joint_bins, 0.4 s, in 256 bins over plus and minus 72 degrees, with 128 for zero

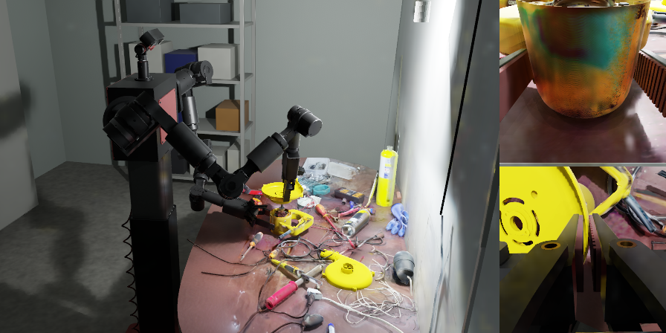R joints -45 75 93 -88 52 118 30, 473 -115 182, -7 32 -94, 21 -92 -33, 5. L joints 67 113 -24 -52 74 69 -112, 439 -34 37, 94 -27 -21, -28 -96 0, 78. Camera 516 -1773 904, -10 93 -34, 99 11 0

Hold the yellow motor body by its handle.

123 129 126 129 126 121 125 0 128 128 128 128 128 128 128 211
